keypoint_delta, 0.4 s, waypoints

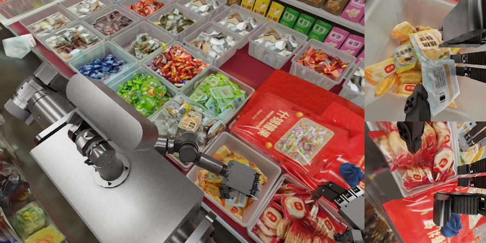R 489 759 127, -1 100 -2, -8 -2 -100, 102, tips -59 -38 150, -92 -154 147, -69 -175 144, -6 -90 65. L 212 896 256, -27 96 9, 95 26 15, 77, tips -58 70 137, -77 162 130, -50 177 130, -11 105 33. Camera 1009, 0 84 54, 100 0 0

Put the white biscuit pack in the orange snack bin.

R497501500501499505501500496t500499500i500500500r500500500 L495496502517507507474492496t499491504i497505500m491517498r500500500
